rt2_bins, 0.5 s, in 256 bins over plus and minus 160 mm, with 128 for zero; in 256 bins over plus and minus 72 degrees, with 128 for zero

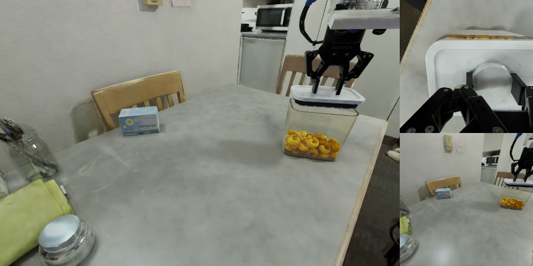R 476 -149 198, -1 1 -100, 88 48 0, 49. Camera 369 431 376, 60 -60 -53, -72 -70 -2

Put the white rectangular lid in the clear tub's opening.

0 128 128 125 128 128 128 179
